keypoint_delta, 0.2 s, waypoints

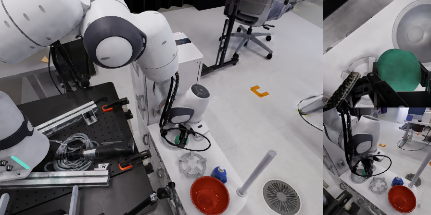R 91 848 558, -14 99 5, 23 -2 97, 57. Camera 965, 0 74 67, 100 0 0

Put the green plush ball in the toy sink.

R484545559506500561497497479
